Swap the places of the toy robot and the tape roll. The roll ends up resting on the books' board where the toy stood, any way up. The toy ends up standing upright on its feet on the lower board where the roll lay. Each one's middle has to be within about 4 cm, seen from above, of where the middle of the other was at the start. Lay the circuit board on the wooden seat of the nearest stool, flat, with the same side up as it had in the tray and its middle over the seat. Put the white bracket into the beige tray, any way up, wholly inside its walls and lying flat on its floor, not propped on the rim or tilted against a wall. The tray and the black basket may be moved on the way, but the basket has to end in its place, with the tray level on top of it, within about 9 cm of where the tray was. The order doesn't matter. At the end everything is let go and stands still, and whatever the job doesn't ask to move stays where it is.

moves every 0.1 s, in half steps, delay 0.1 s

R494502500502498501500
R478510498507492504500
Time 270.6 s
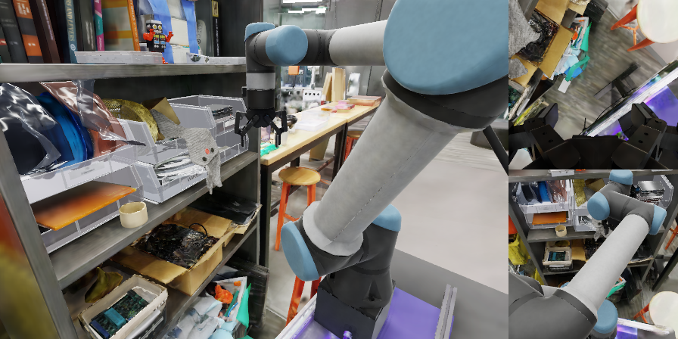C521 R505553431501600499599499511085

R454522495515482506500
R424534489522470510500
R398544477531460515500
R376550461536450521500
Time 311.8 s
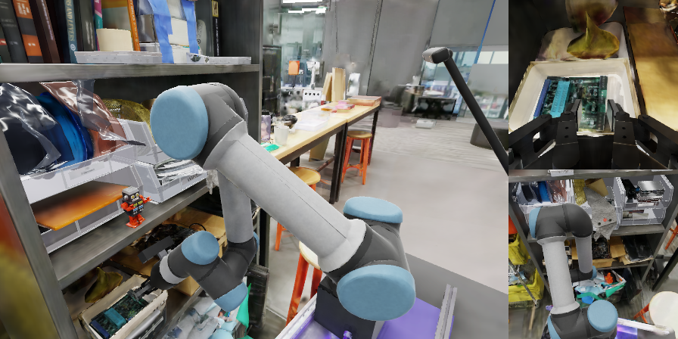C521 R421645390433571521545516588020

R478522533485500502480
R478522535485500502494
R477522537484500504500
R475522537484500504500
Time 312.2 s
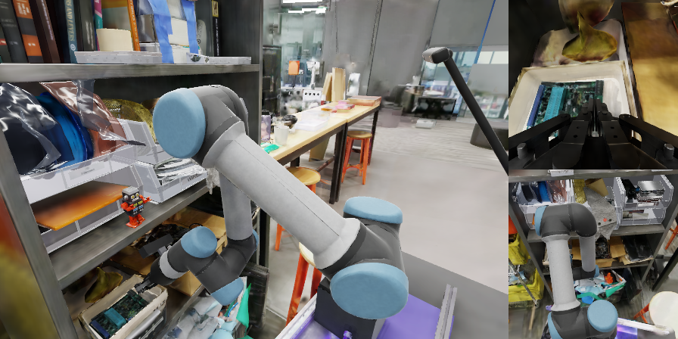C521 R418648395432571517545522587002

R479520531485500502500
R480526526489500501499
R482532520494500500499
R484534514
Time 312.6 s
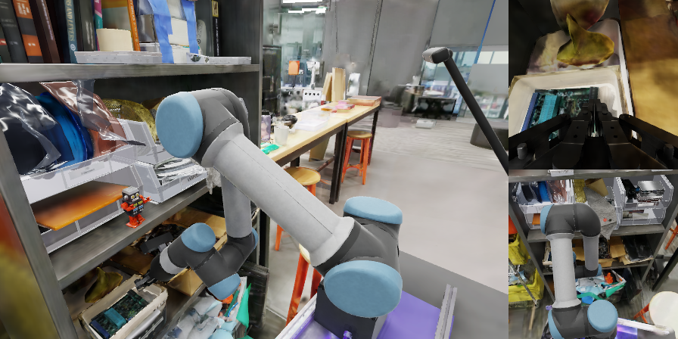C521 R415650398431571513544527586002

R487534511
R488532507
R491526504
R493520502
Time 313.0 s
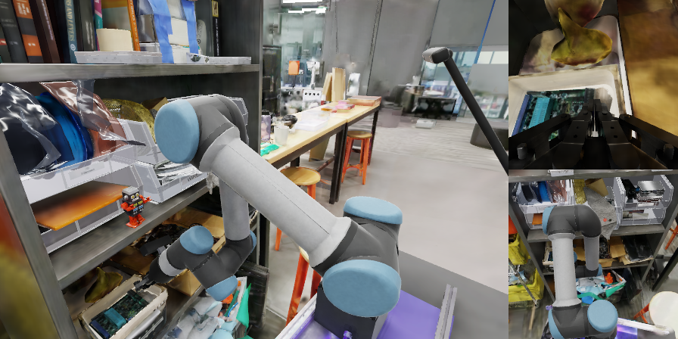C521 R414654399431572513544527585002

R491514489
R486508477
R482504468
R480502461
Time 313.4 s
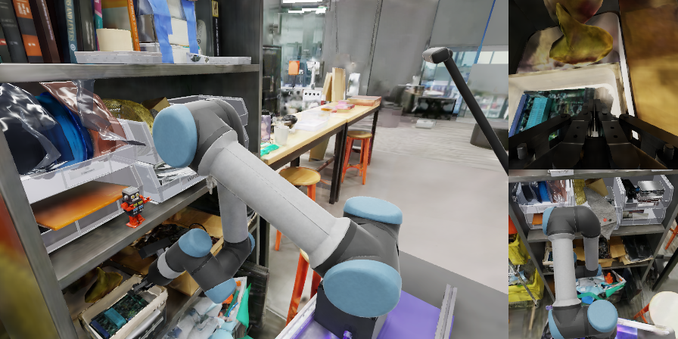C521 R412655398431571513544527585002

R480502459
R480502459
R482502462
R483502464
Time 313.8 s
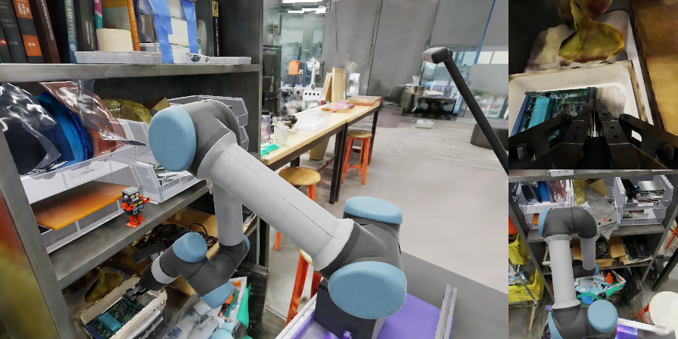C521 R410655394431571513544527585002

R486502467
R487502471
R490502476
R491504479
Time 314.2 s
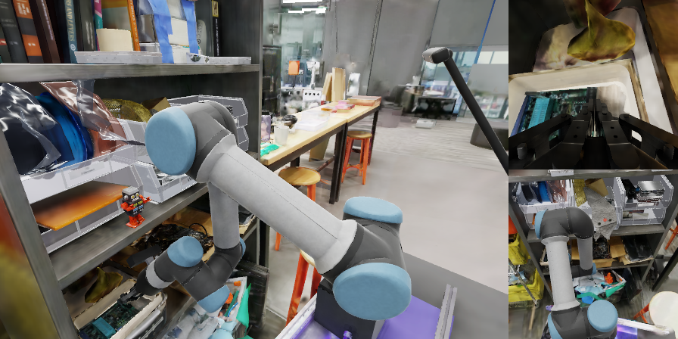C521 R408655390431571513544527585002

R491504481
R493504481
R493504481
R494504484
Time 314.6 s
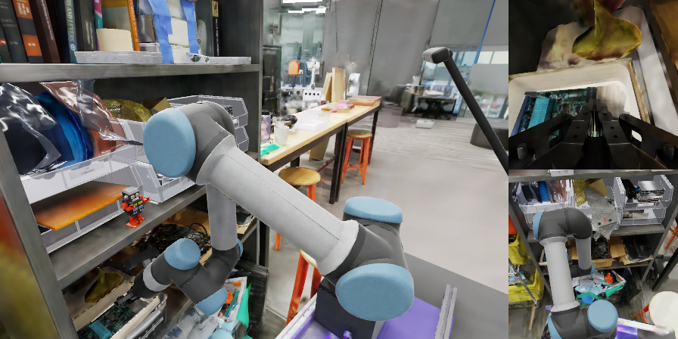C521 R407656388431571513544527585002

R494504484
R496504484
R496504486
R496504486
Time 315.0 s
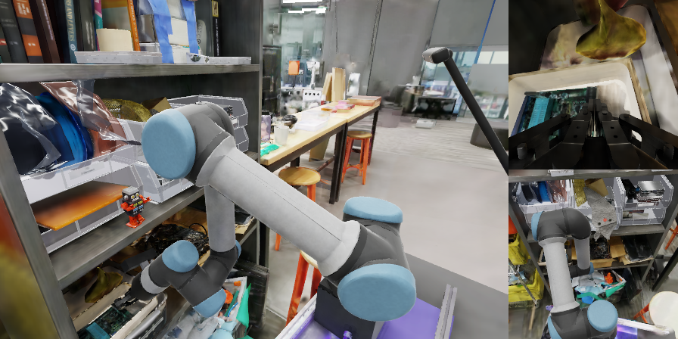C521 R406656387431571513544527585002

R496504486
R496504486
R497504489
R499504489
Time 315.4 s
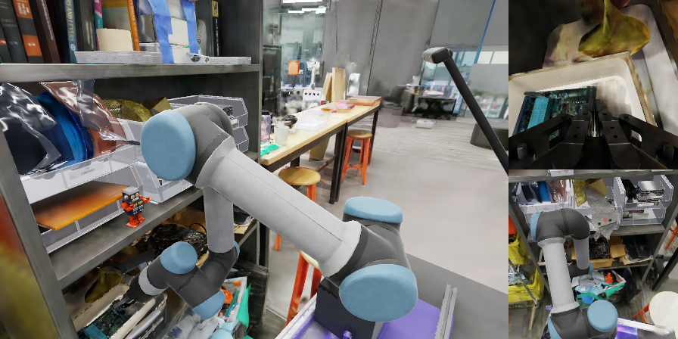C521 R406656386431571513544527585002

R499506489
R499506489
R497506489
R498506487
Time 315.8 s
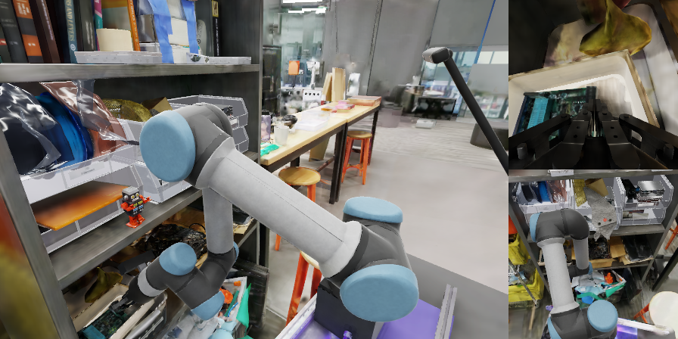C521 R405656385431571513544527585002

R498506487
R498506485
R498506485
R498506487
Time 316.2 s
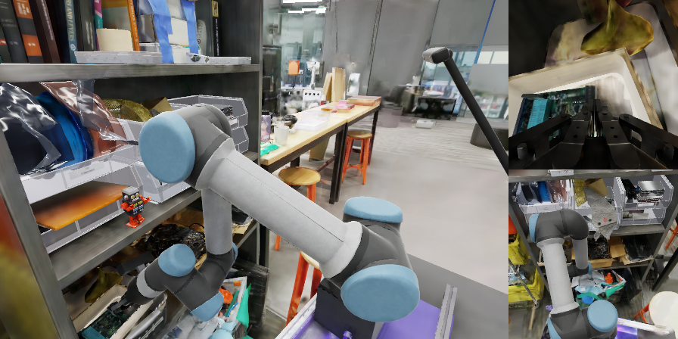C521 R405656385431571513544527585002

R499504489
R501504490
R500504492
R500504492
R500504492
R500504492
R500504492
R500504492
R500504492
R500504492
R500504492
R500504492
R500504492
R497496489494500507499
R492488485488500511499
R492482485484502518499
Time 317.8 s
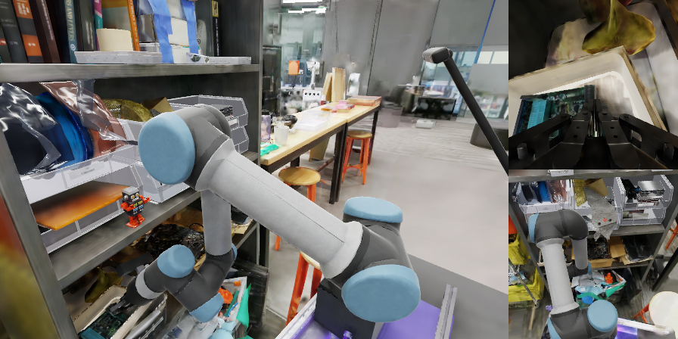C521 R405656384431571513545528585002

R494476484481502522499
R494472484480502526499
R495470482478502527499
R495470480477502529499
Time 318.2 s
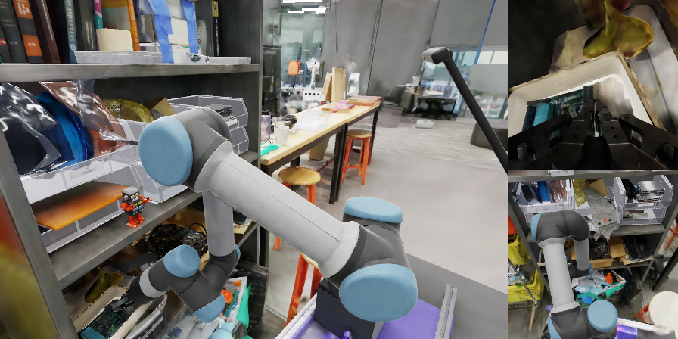C521 R404654385425566510544538581002

R494470477477502529499
R494472476478502527499
R493472475478502527499
R493474473478502527499
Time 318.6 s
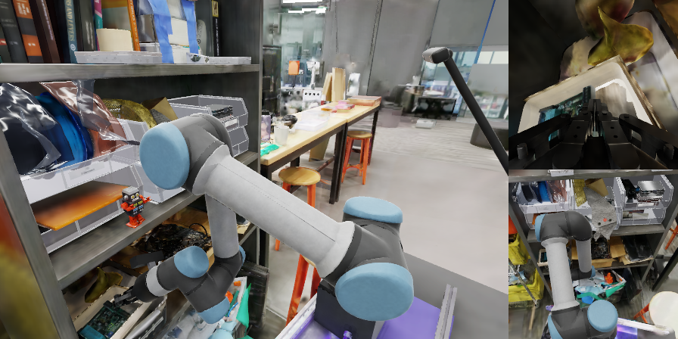C521 R404651385419558508542549577002

R493474473478502527499
R493476473478504527499
R491476473478504527499
R492478471476504524499
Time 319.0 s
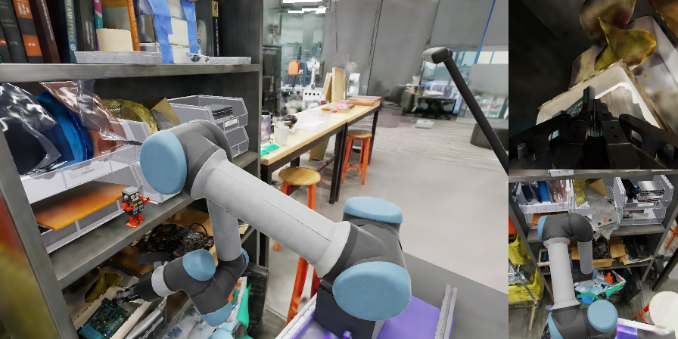C521 R404648384413549506538560571002

R492478471476504524499
R492480471476504524499
R492482469477506523499
R492484469477506523499
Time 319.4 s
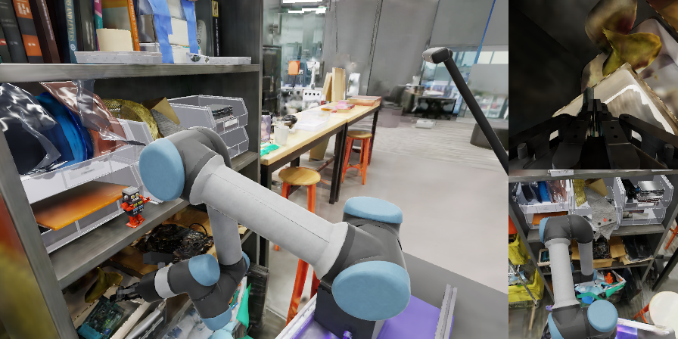C521 R404645383409541505534568564002

R500500500500500500499
hold
R503504505505498495499
R503504505505498495499
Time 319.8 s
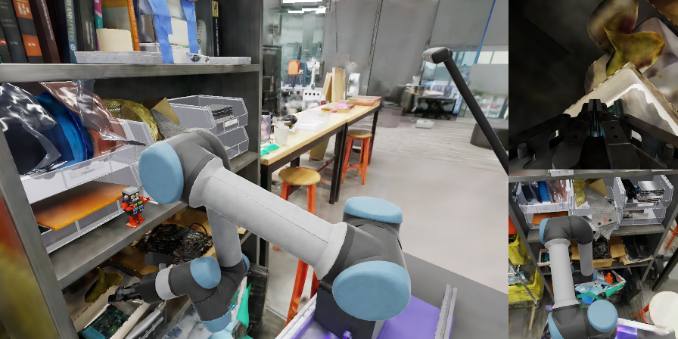C521 R404645383408540505534570563002

R501500504
hold
hold
R500496500
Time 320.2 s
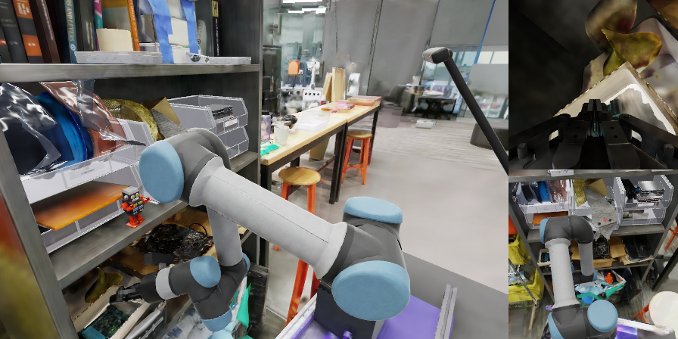C521 R404646383409541505534568565002

hold
hold
hold
hold
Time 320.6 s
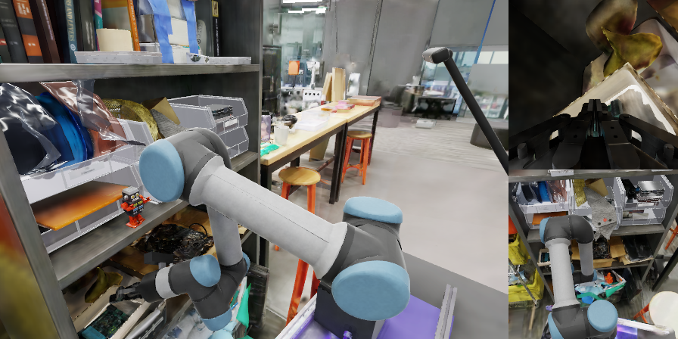C521 R404645383409541505534568565002

hold
R503506505506496487499
R506514510512492474499
R510520517519488464499
R512524522525486457499
R514526525531484457499
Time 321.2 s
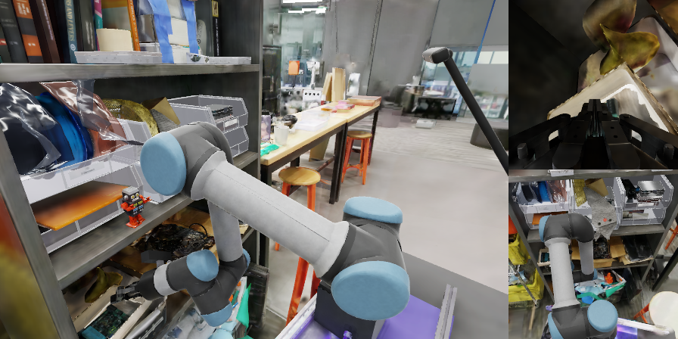C521 R405647384413550504539561569002

R514526525533484455499
R514526525537484458499
R514526525541484460499
R513528518535486466499
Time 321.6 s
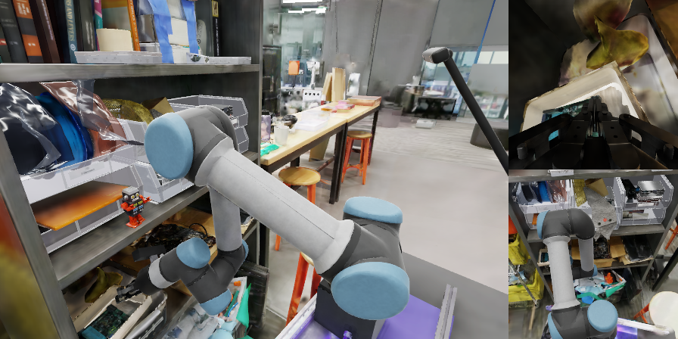C521 R406650388423564507543543579002

R511530513527490472499
R510530507521492479499
R507524504513496485499
R502520501509498492499
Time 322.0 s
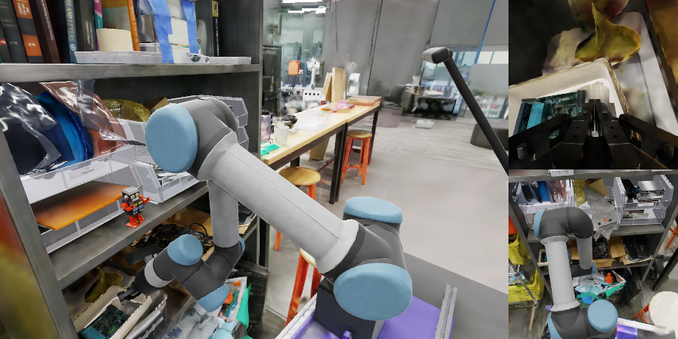C521 R408653389431571512544529585002

R501520498504498495499
R499514498
R496514493
R494512490
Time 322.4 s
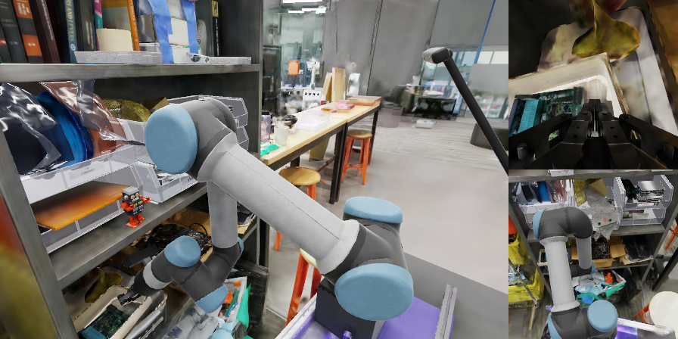C521 R408655389432572512544527586002

R494510486
R494510486
R496510486
R496510486
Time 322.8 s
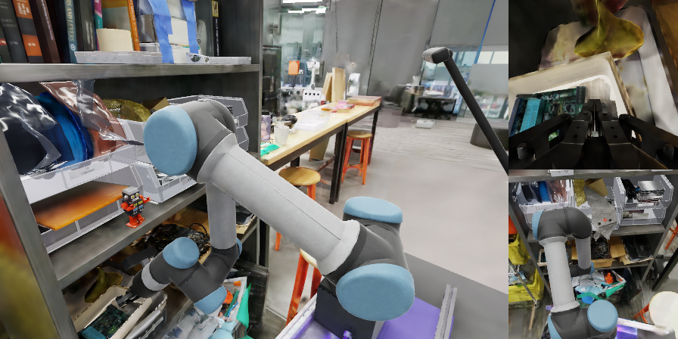C521 R407655388432572512544527586002

R496510486
R496510486
R497510489
R497510489
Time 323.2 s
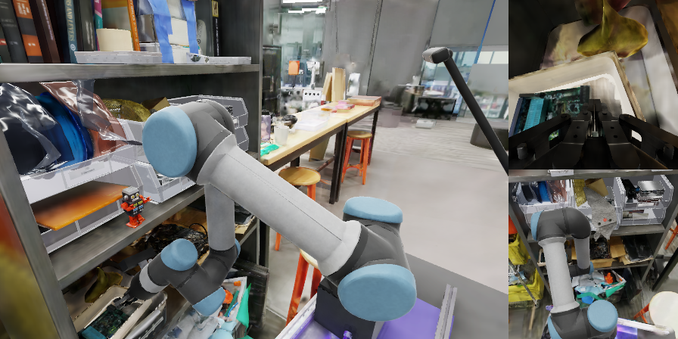C521 R406655387432572512544527586002

R498510491
R498510491
R498510491
R498510491
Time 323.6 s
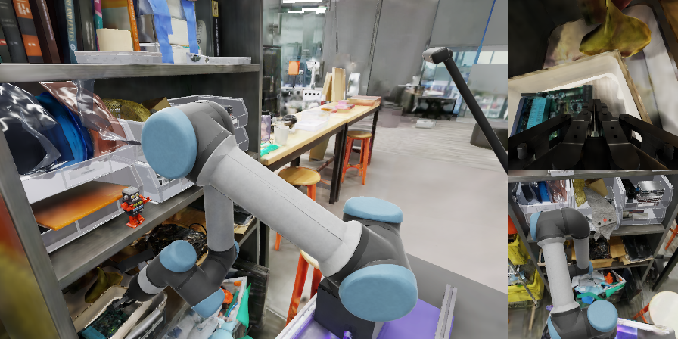C521 R406655386432572512544527586002

R498510491
R498510491
R498510491
R498510491
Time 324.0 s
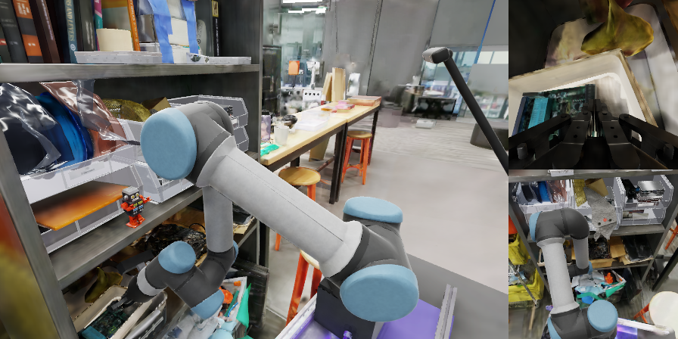C521 R405655385432572512544527586002

R496510491
R498510491
R500510494
R499510496
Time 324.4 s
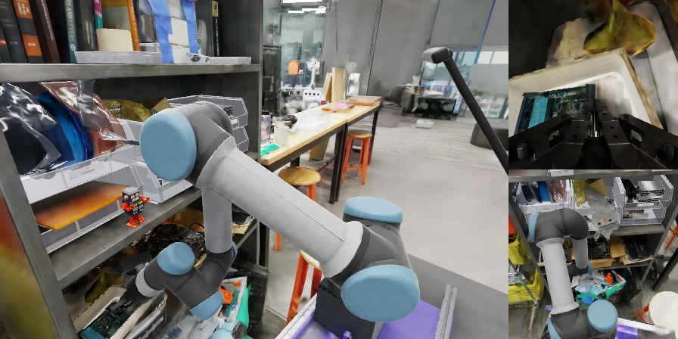C521 R405656384432572512544527586002

R501510496
R501510496
R501508496
R501506496
R501504496
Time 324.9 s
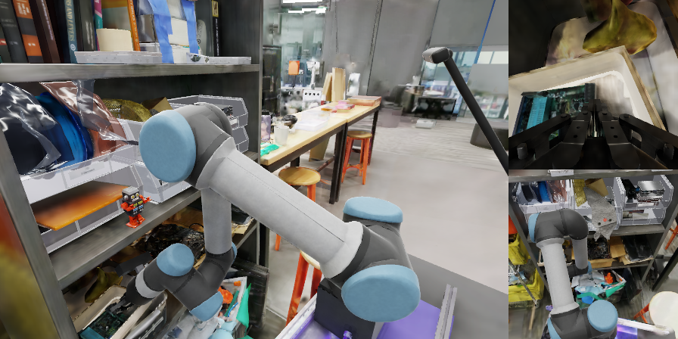C521 R405656384432572513544526586002

R501504496
R501502498
R501502498
R501502498
R501502496
R501502496
R501502496
R501502498
R501502498
R499496496496500505499
R497490495493502510499
R497486495489502516499
R499480496486502519499
R499478496484502520499
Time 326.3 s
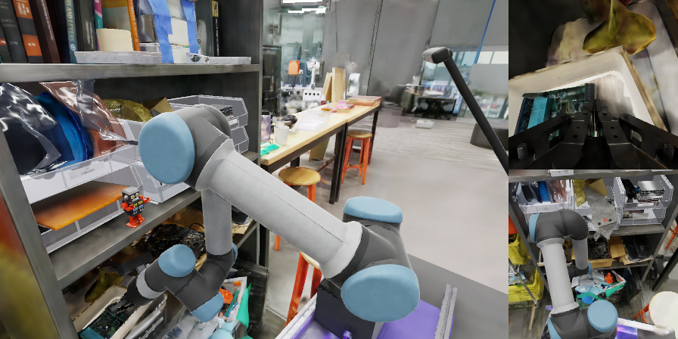C521 R405656384429570512544530585002

R500476494484502520499
R498474493483504522499
R498474493483504522499
R498474491483504522499
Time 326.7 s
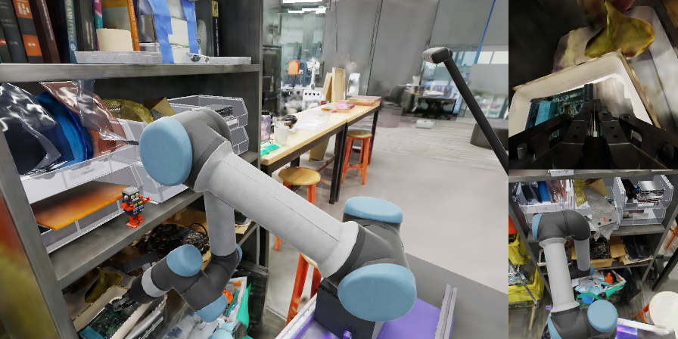C521 R405654384424565509543539581002

R496474491483504522499
R497474489481502522499
R497474489481502522499
R498474487481502522499
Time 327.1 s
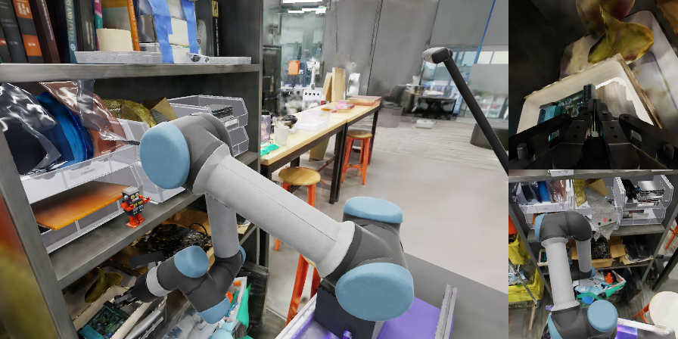C521 R405651384419559507542548577002

R498474487481502522499
R498476485483504522499
R498476485483504522499
R496478484481504522499
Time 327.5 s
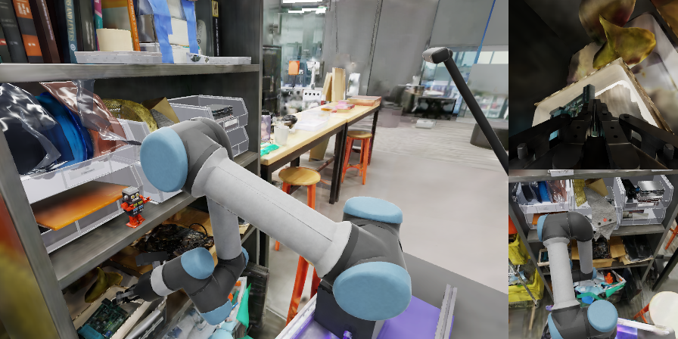C521 R405649384415552506539556573002

R496478484481504522499
R497480482482504520499
R497480482482504520499
R497480482482504520499
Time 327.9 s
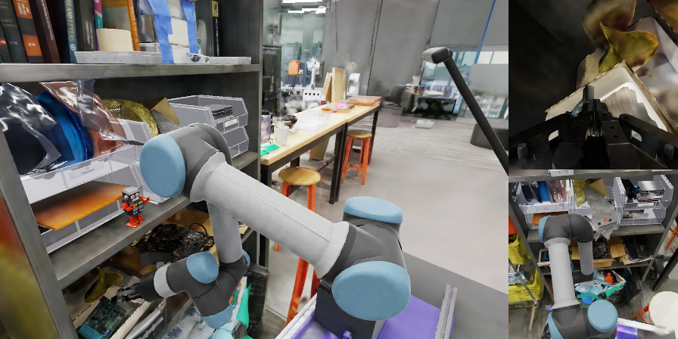C521 R405647383411545505536564567002

R497482482482504520499
R497482480482504520499
R497484480482504520499
R495484480481504517499
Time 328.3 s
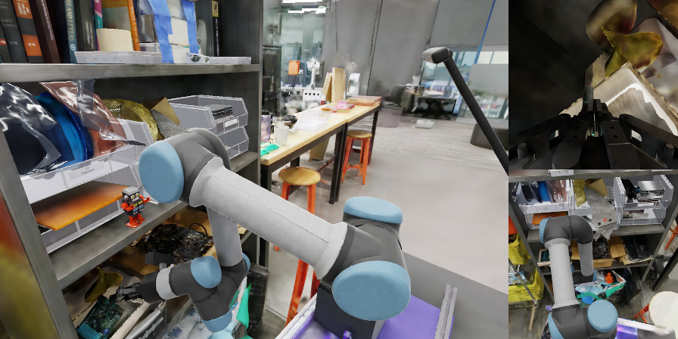C521 R404644383408538505533572561002

R495484480481504517499
R495484480479502515499
R495484480480500513499
R495486480478498512499
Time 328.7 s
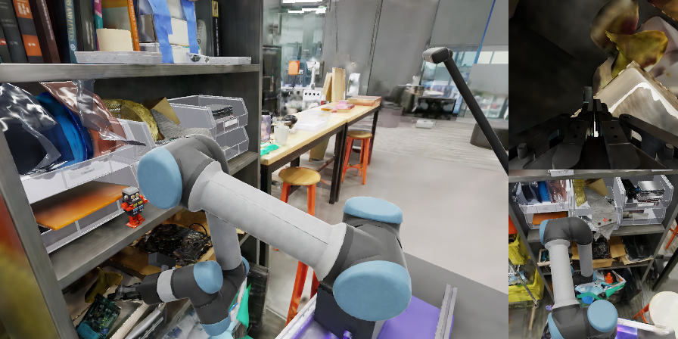C521 R404642381405531505529579554002

R495486480478498510499
R495488480478498510499
R495488480478498510499
R495488480478496510499
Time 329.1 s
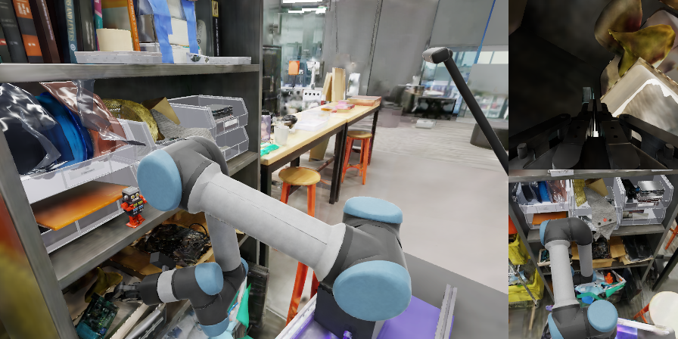C521 R403640380404527503525584547002

R495490480478496510499
R495490480478496510499
R495492480478496510499
R495492480479496509499
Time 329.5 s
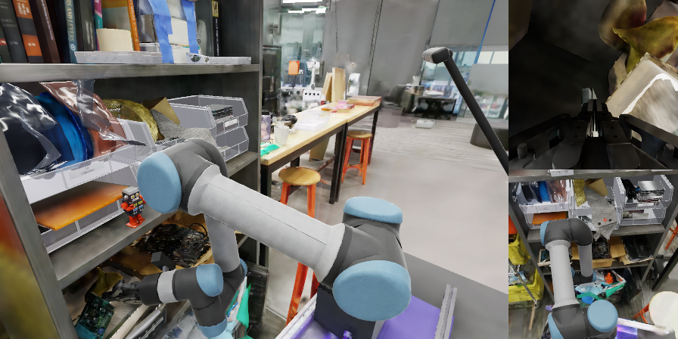C521 R402638379402522500520589540002

R495494480479498509499
R495494480477498508499
R496494478477498508499
R497496480483498508499
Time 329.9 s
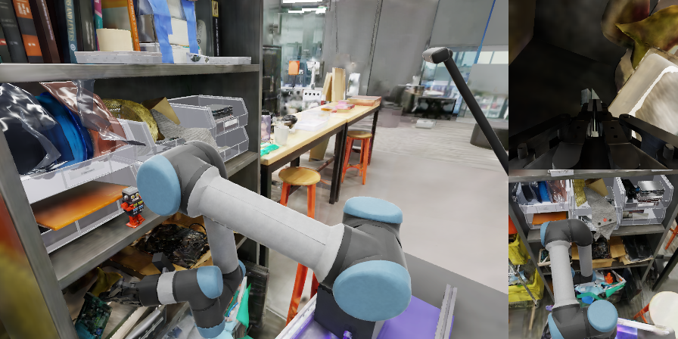C521 R401637377402518499517593532002

R498500485488498505499
R499502487493496502529
R501502490496496501529
R500502492498496499529
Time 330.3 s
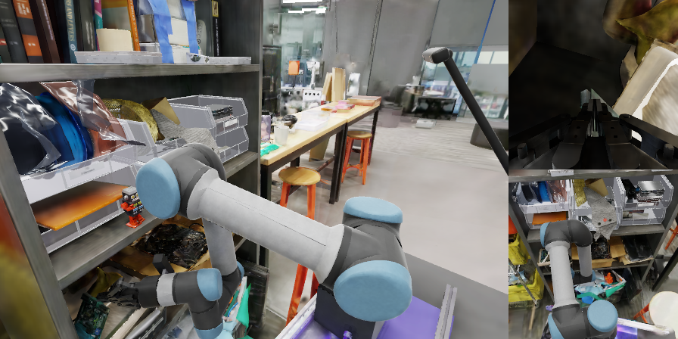C521 R401636376401515498514595528002

R502504492498498499529
R499510489510498493521
R495514488525500486507
R494516486537500481500
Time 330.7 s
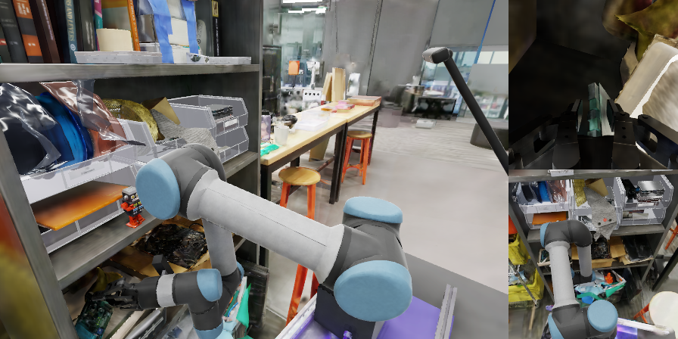C521 R401638375402517497515594529031

R492514485546500478500
R490510485549500474500
R490508485551500475500
R491504487548500476500
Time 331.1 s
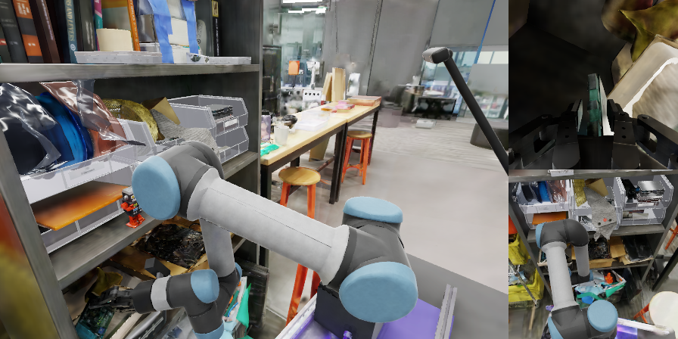C521 R400640373404527501524585546031

R493502490546500478500
R497502497533500485470
R499502502524500490470
R502502507514500494470
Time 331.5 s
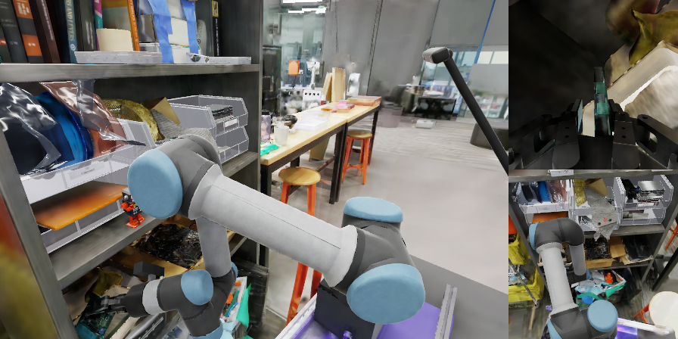C521 R399642371406535506531574559031

R504502509509500498490
R502498509504500499478
R502496509504500501486
R500496506502502501486
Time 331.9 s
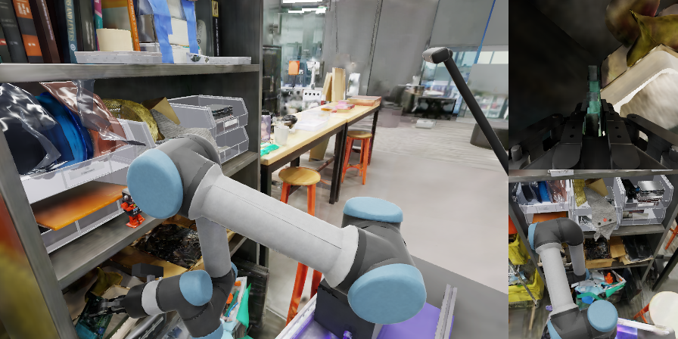C521 R400643372407536506532572562014

R500496506502502501487
R507486512499504504490
R511478520496504505490
R516470523493506509490
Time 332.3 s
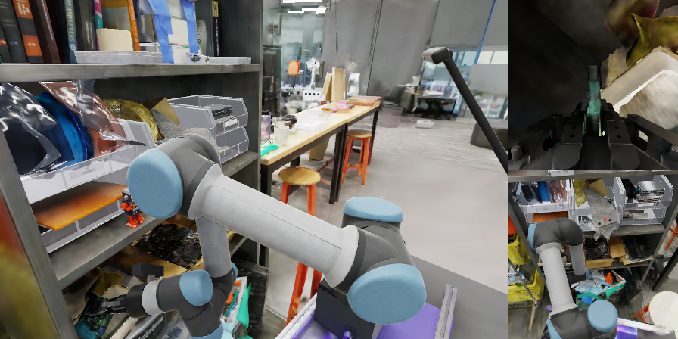C521 R400642372407536507532572562014

R519464528493506510490
R518458530490506512490
R518456532490506514490
R518454532490508514490
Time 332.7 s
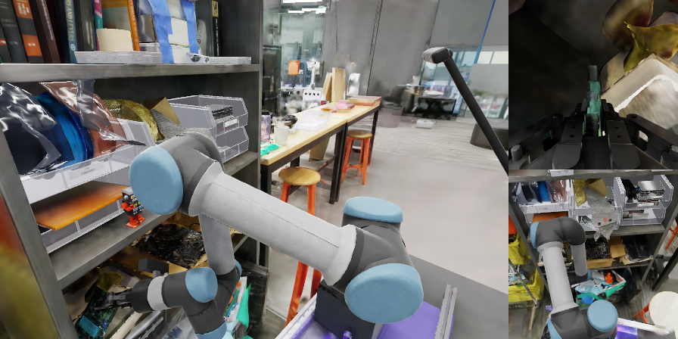C521 R402639375406533508531575558014

R517456530492506512490
R512464522493506509490
R508472517496504507490
R505480512
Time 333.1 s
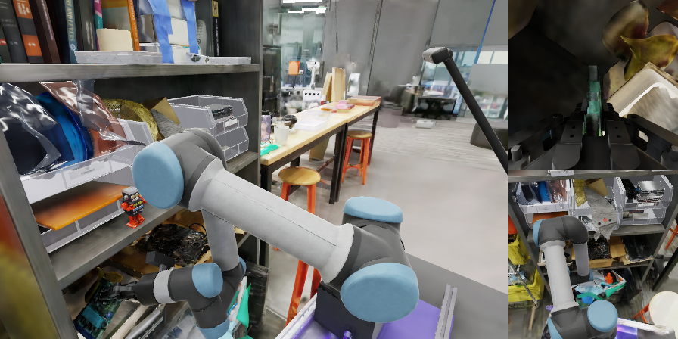C521 R404636378405529509529578555014

R502484509
R500488506
R499488504
R499490504
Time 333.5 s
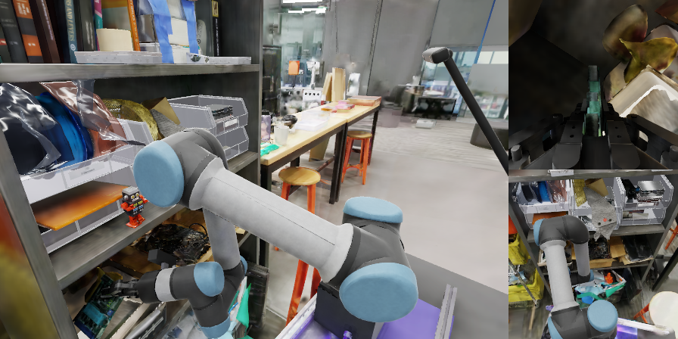C521 R405635379405528510529579554014

R499492502
R499496502
hold
hold
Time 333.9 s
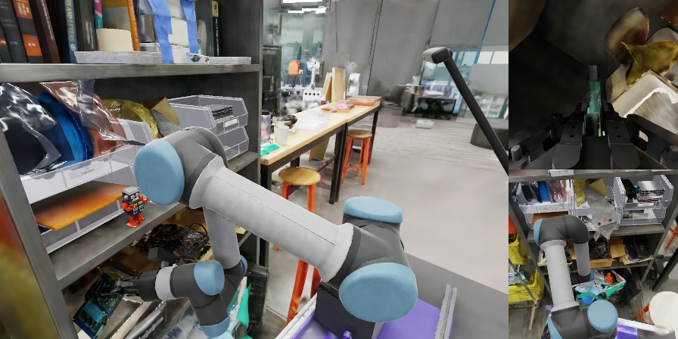C521 R405633379404527510528579554014

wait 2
R504498495501498496490
R513488483504496487490
R535474464506490471490
R567460440509484455490
R606452418513478441490
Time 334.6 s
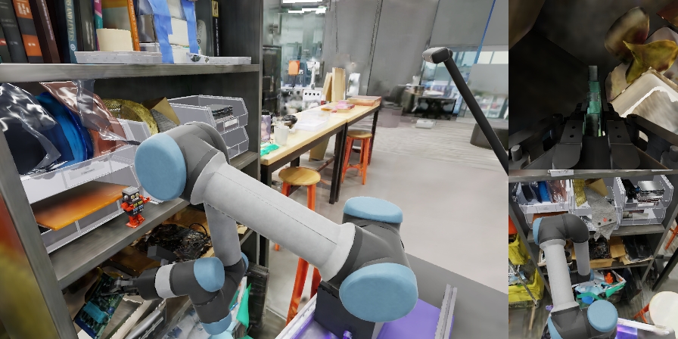C521 R407631377406534508533576556014

R651450400513472431490
R687456389514468427490
R710468389513466431490
R709480399511468439490
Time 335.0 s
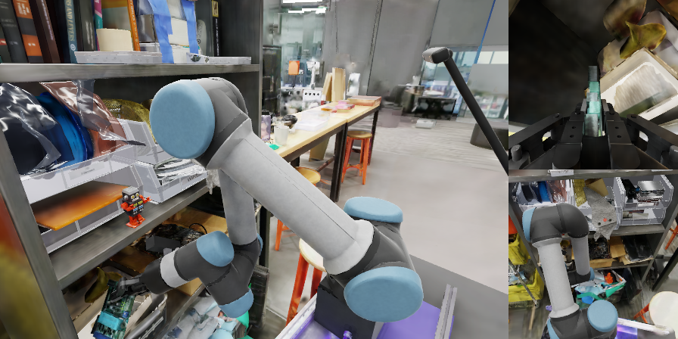C521 R424625365419559501545562564014

R674490421507474452490
R623496448505482468490
R576498467504488480490
R540500482501494490490
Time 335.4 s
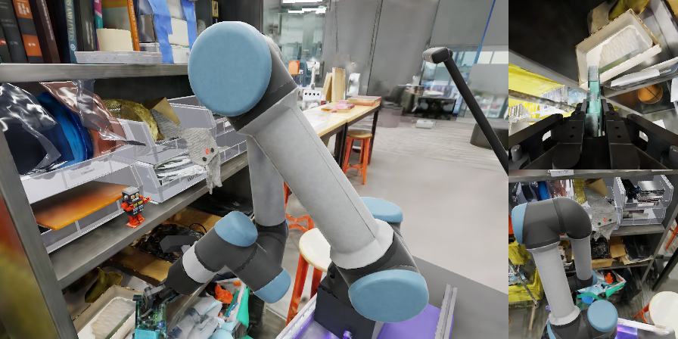C521 R444624357431573495549551571014

R520502489502496494490
R510502494
R505502495
R503502497
